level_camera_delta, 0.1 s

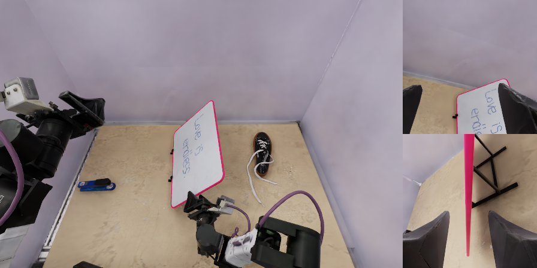R -25 732 326, -6 3 100, 75 66 2, 46. L -294 353 392, -2 -8 100, 93 -38 -2, 89. Camera 876, -1 76 65, 100 1 0

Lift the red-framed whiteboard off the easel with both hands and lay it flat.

R499500503500498501499 L500500500
